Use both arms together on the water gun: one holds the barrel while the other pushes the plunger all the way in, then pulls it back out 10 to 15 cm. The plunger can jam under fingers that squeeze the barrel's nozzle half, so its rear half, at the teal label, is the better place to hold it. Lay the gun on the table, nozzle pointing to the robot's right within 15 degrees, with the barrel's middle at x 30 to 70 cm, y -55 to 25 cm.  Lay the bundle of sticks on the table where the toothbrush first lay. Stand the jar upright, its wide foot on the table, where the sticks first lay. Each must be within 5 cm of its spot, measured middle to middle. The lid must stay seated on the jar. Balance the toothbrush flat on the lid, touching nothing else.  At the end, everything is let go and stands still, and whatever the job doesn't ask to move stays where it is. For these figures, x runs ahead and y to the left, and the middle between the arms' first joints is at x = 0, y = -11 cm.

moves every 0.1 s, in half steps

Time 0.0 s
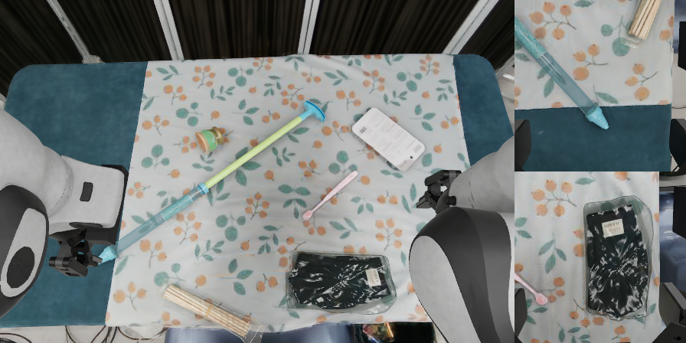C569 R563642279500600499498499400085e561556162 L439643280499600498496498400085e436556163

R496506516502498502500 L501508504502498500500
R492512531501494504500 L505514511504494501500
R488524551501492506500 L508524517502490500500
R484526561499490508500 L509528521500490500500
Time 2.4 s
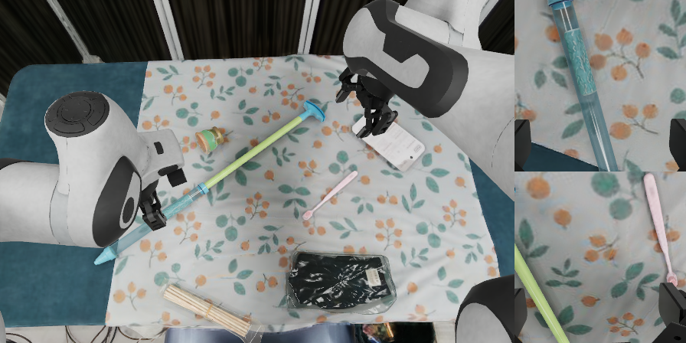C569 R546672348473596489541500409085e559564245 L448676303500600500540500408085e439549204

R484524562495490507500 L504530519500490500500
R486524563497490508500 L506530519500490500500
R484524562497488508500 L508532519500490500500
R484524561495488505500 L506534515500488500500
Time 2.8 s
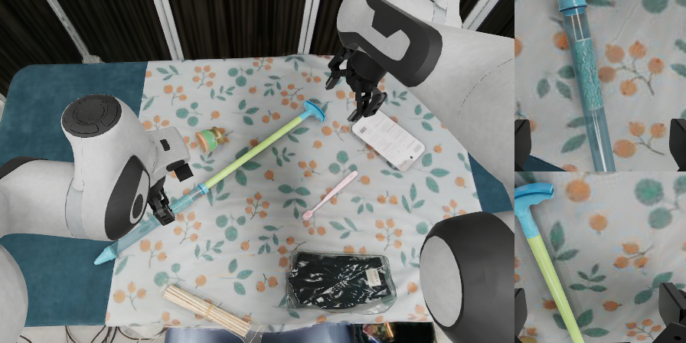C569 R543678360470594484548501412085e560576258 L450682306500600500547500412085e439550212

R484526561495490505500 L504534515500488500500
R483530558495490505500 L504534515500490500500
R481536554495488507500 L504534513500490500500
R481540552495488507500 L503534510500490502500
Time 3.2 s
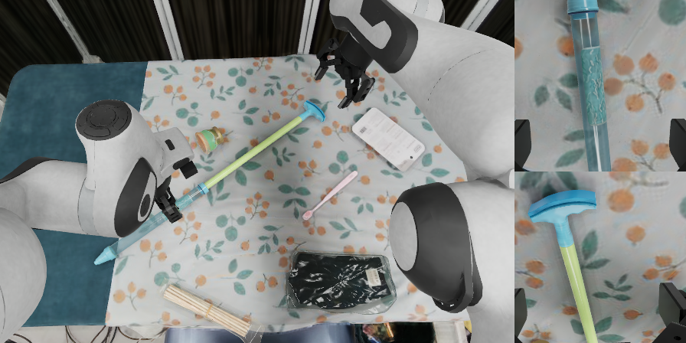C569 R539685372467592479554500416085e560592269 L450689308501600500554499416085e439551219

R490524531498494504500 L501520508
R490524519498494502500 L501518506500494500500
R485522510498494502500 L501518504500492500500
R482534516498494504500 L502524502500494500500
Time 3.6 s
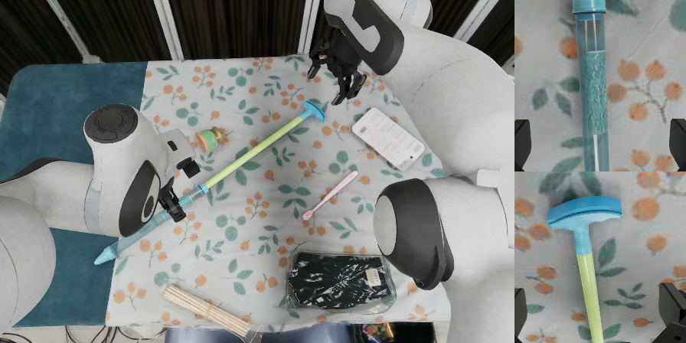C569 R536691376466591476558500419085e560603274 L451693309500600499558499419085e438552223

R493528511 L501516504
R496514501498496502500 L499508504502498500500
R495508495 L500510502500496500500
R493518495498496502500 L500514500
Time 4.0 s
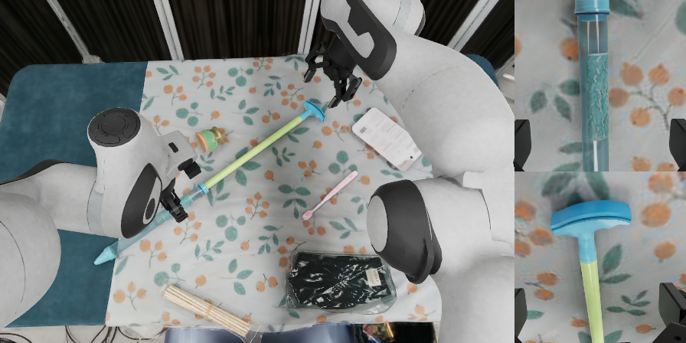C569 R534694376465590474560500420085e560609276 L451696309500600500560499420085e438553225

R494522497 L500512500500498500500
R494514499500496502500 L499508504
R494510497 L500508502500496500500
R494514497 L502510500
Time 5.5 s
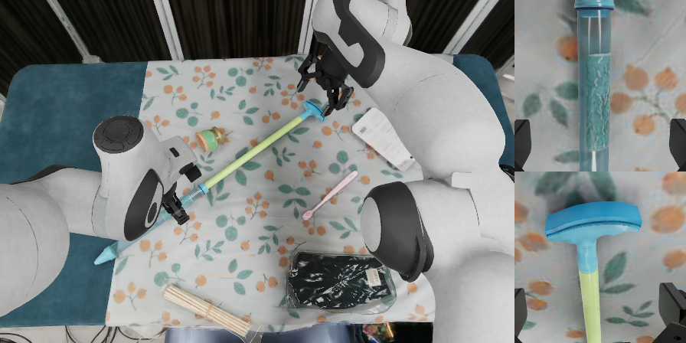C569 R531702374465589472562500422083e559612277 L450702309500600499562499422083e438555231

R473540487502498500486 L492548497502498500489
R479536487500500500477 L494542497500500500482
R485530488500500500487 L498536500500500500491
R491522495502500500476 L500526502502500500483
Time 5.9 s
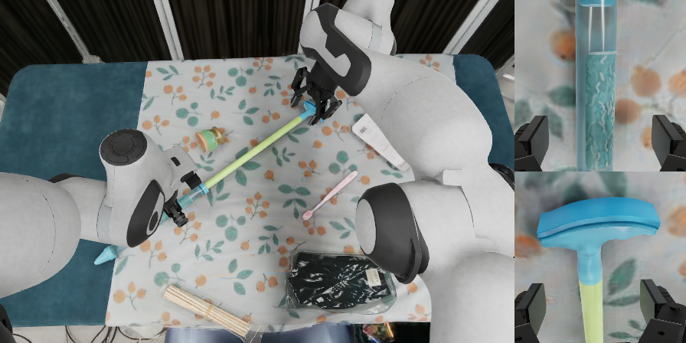C569 R527709371465589472563500422060e557612277 L449711308500600500562499422064e437559238

R491520495502500500486 L500522502502500500491
R493512495500500502487 L500514500500500500490
R496506498500500502495 L500510502500500500495
R500504500500500500460 L502506502500500500460
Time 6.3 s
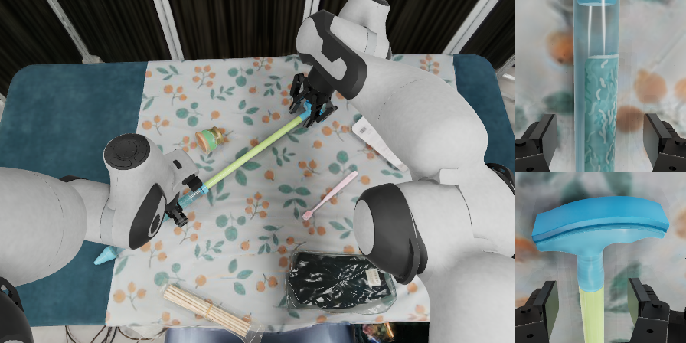C569 R526712370465589471563500422044e557612277 L449714308500600500562500422052e437560241

R500504502500500500460 L500504500500500500460
R500504502500500500460 L500502500500500500460
R500504502502500500467 L500502502500500500460
R500500500500500500477 L500500500500500500469
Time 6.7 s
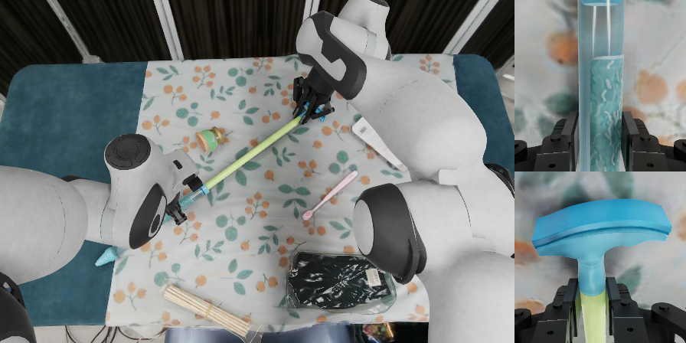C569 R525712370465589472563500422017e557612277 L449714308500600500562500422024e437561241

R500500500500500500484 L500500500500500500475
R500474500500500500484 L500474500500500500475
R500446500500500500484 L500448500500500500475
R500410498 L500410498
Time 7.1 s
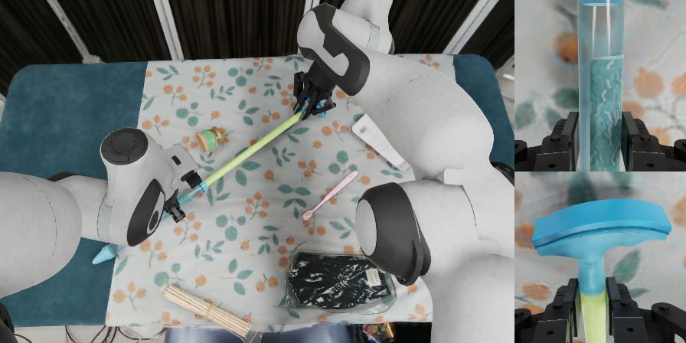C569 R525705371465589472563500422017e557609276 L449707309500600500562500422024e438558236

R501396494 L501394496
R501440494 L501436494
R501486496 L501484496
R499518496 L501516496
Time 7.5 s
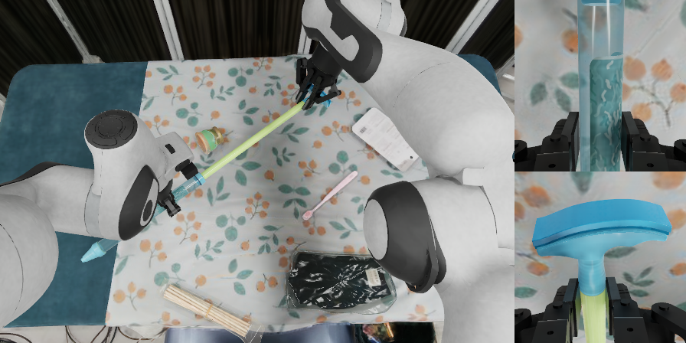C569 R526695370465589471563500422017e557603274 L449697308500600499562499422024e438553225

R498508500 L498506500
R498492502 L498492504
R500496500 L500494502
hold
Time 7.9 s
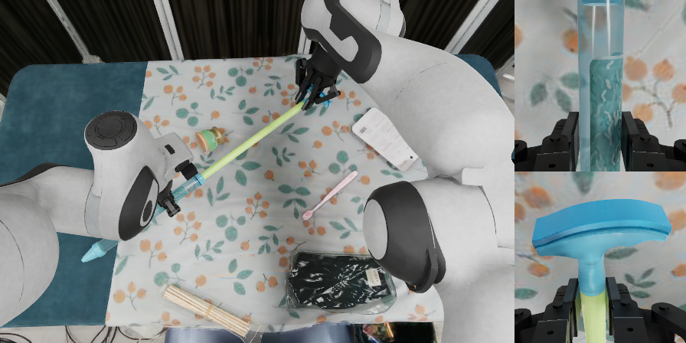C569 R525695370465589472563500422017e557603274 L449697308500600500562500422024e438553226

hold
hold
hold
R481500488
R465500473
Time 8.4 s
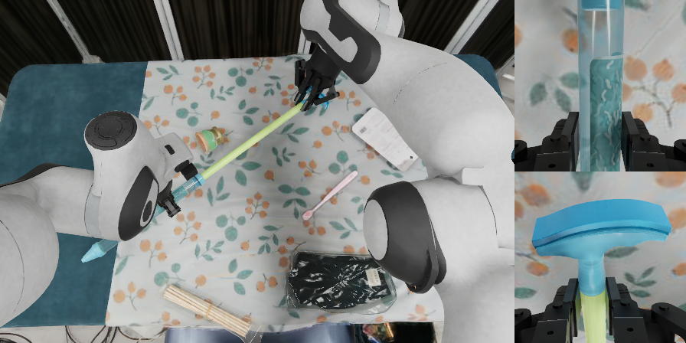C569 R524695369465589472563500422017e556601273 L449697308500600500562500422024e438553226

R447498457
R445498453
R448500451
R447500453
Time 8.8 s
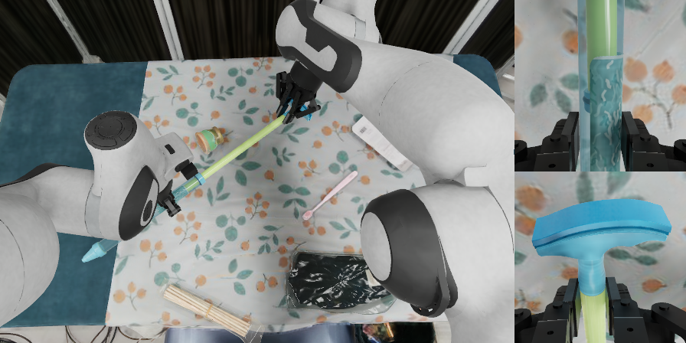C569 R512695360465589471563500422017e553592269 L449697308500600500562500422024e438553226

R445500453
R445498455
R445500453
R447500455
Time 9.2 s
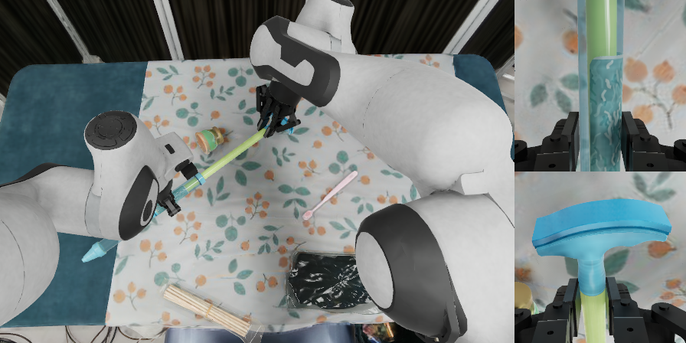C569 R501695351465589471563500422017e549585264 L449697309500600500562500422024e438553226

R445500453
R447500455
R447500455
R447500455
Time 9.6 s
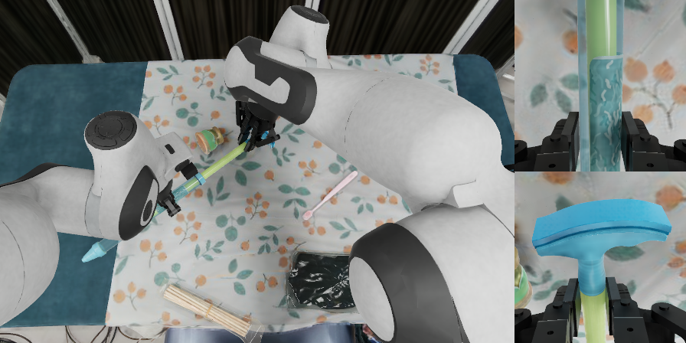C569 R489694341465589471563500422017e545581260 L449697309500600500562500422024e438553226

R445500455
R445500455
R453500460
R458500464
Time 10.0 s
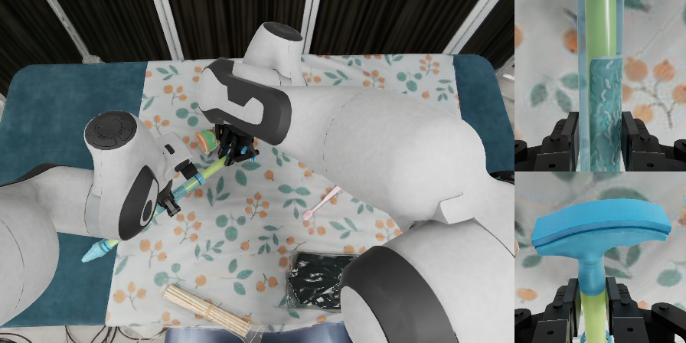C569 R478694333465589471563500422017e542577257 L449697309500600500562500422024e438553226

R471500474
R476500481
R485500488
R485498488
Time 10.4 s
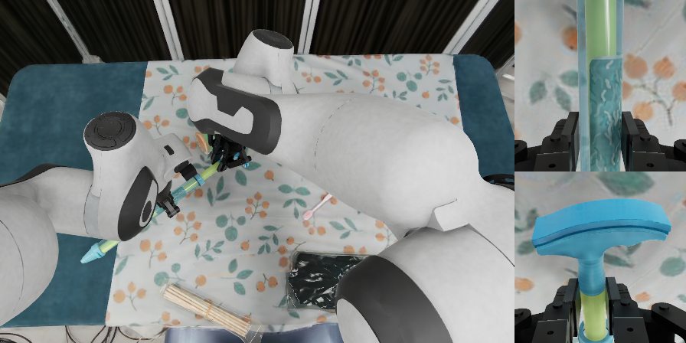C569 R475695330465590472563500422017e541576255 L448697308500600499562499422024e438553226

R489498491 L504498502
R493498495 L506498503
R509498507 L505498505
R524498519 L505498505
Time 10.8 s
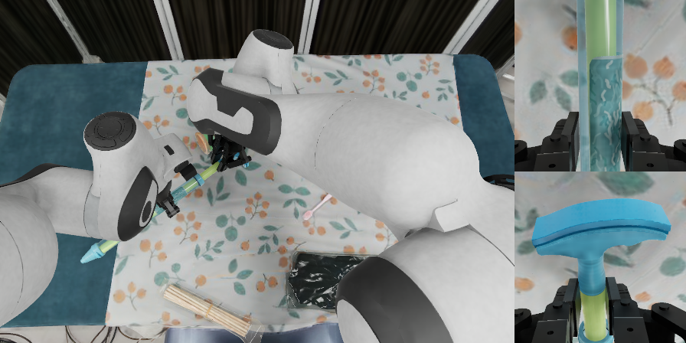C569 R476694331465589472563500422017e542577256 L449696308500600500562500422024e438553226

R544498536 L504498502
R555502545 L496502498
R558502548 L495502495
R555500547 L496502498
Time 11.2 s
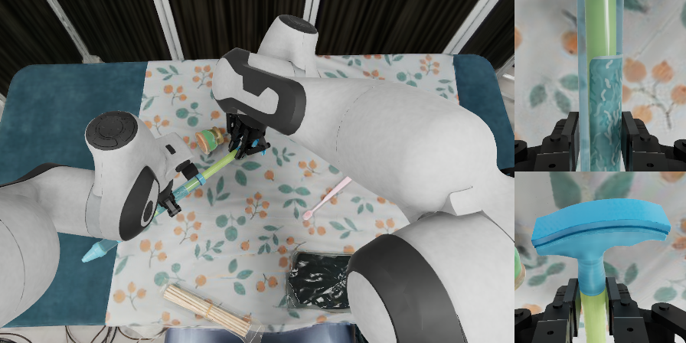C569 R487695339465589472563500422017e545579259 L449696308500600500562500422024e438553226

R555498545
R553498545
R546498536
R537498529
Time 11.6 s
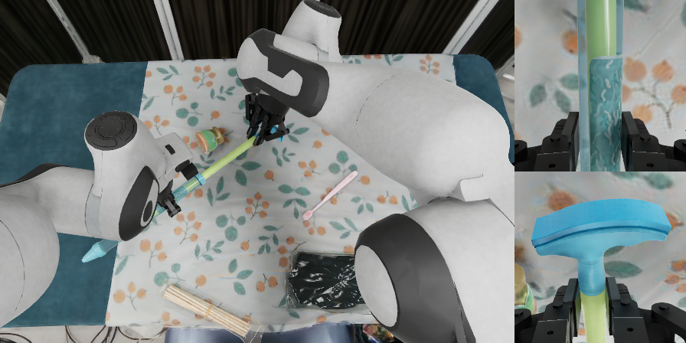C569 R497695347465589472563500422017e548583262 L449696308500600500562500422024e438553226

R524498519
R516496514
R511498507500500500534
R508498503500500500534
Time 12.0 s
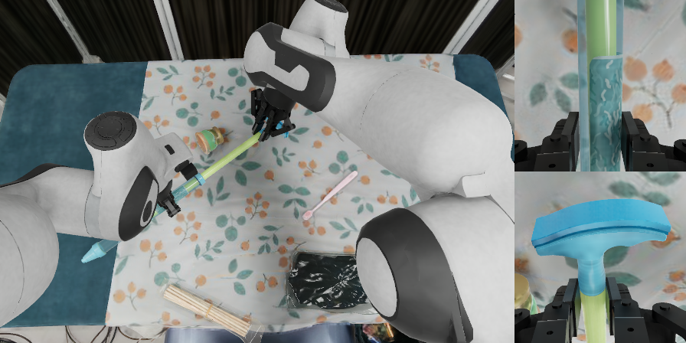C569 R499695350465589472563500422022e549584264 L449697308500600499563499422024e438553226

R506496503500500500532
R502494500500500500523
R509466509500500500517 L504498502
R520440517500500500508
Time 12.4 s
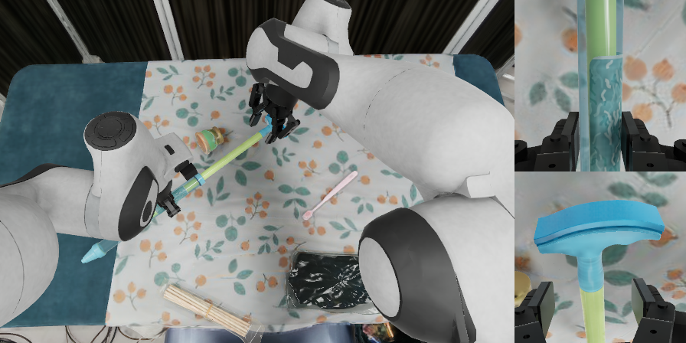C569 R500691351464589472563501422052e550583263 L449697308500600500562500422024e438553226

R529408522500500498506
R532400520
R522398517498500498506
R518398514
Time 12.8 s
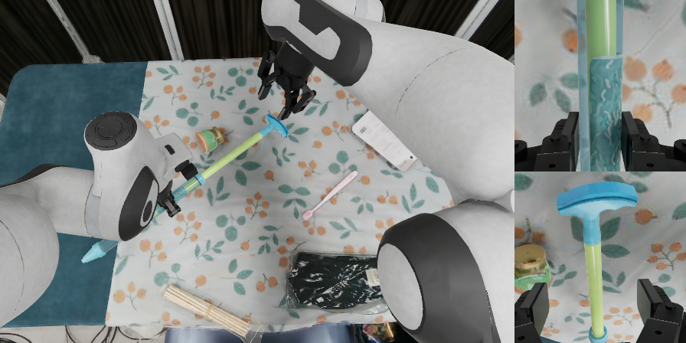C569 R506670355465589472563500422059e552579260 L449697308500600500562500422024e438553226

R511440507
R506484503
R500514498
R500508502
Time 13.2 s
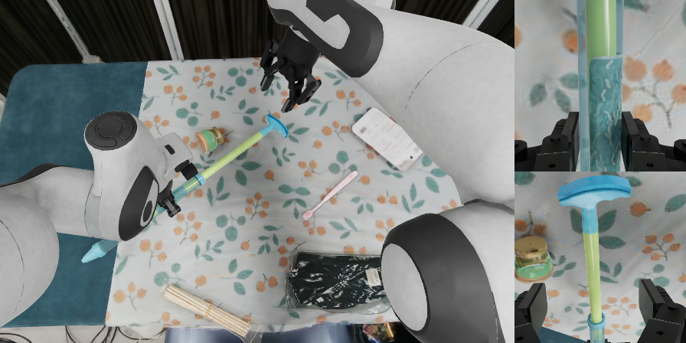C569 R507666355465589471563500422060e553579260 L449697308500600500562500422024e438553226

R500494502
R502496500
hold
hold
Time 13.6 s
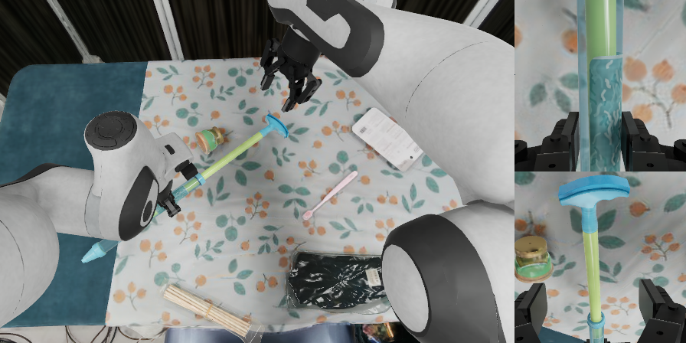C569 R507665355465589471563500422060e553578260 L449697308500600500562500422024e438553225

hold
hold
L502480500500482500490
L506460501500466500490
L506466499500450500490
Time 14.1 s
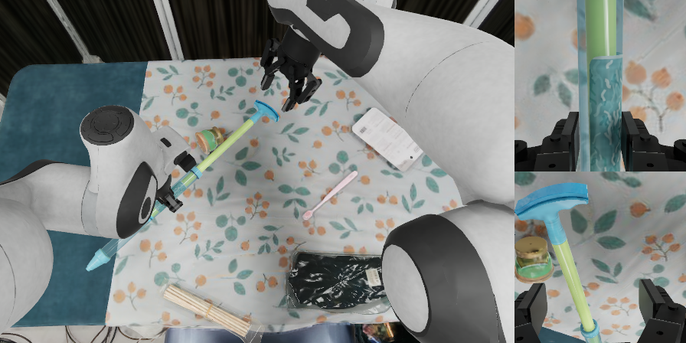C569 R507665356465589472563500422060e553578260 L449691309500600500576500435024e438552222

L502490496500438500490
L498510498500420500490
L500508500500406500490
L504500502500406500490
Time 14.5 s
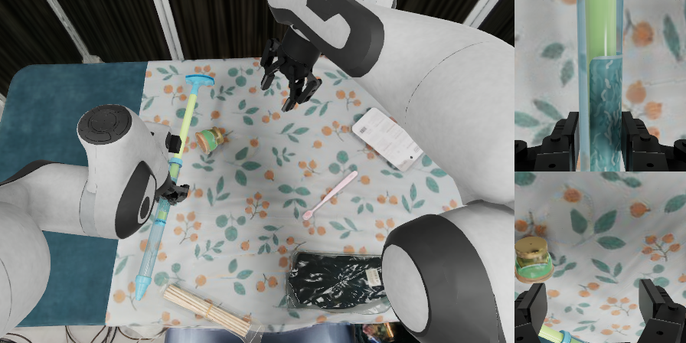C569 R507665356465589472563500422060e553578260 L449691308500600500600500492024e438552221

L504500501500406500490
L500502500500404500490
L500502500500404500490
R509506491502500498500 L502502498500404500490
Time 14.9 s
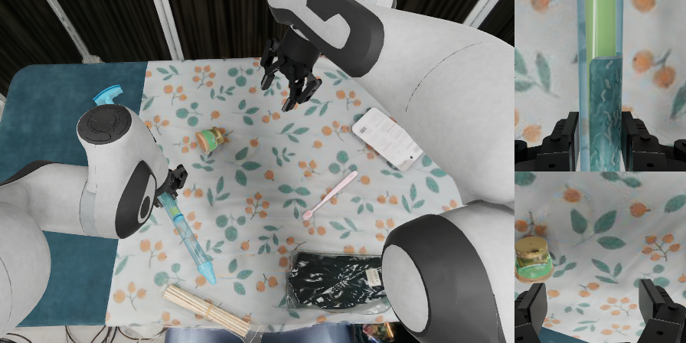C569 R507666356465590472563500422060e553578259 L449691308500600500579499562024e439552221

R521512480504500497500 L502502498500404500490
R535520464507498493508 L502502498500418502490
R542522457509498491508 L502500500500430502490
R544526455509500489511 L504528501500448500490
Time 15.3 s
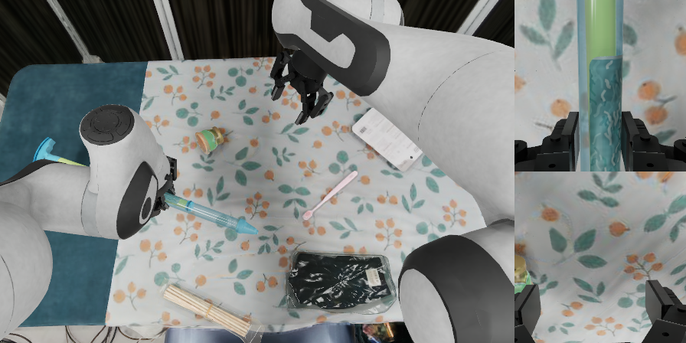C569 R514670349471593476563500422069e554571253 L450692308500600500531500595024e439552222

R544528455509500491505 L506556501500462500490
R542526457509498491509 L506574501500468500490
R542524457509498491505 L506568503500470500490
R542524457507498489511 L503548504500478500490
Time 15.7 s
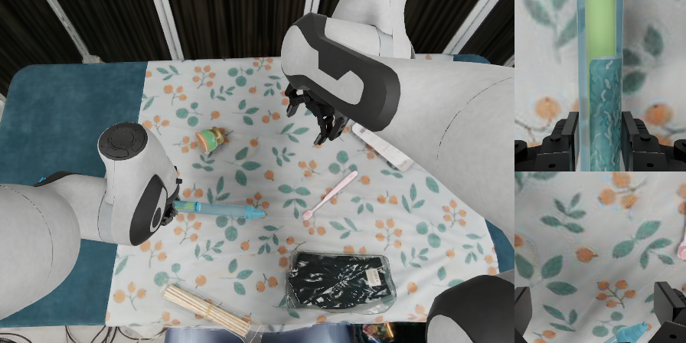C569 R523675341478596482564500423079e555564245 L451705308500600500508500600024e439556232

R544526457507498489505 L499542504500490500490
R544526457509498491505 L500536502
R544526457509498491500 L500530502
R544526455509498491500 L500520502
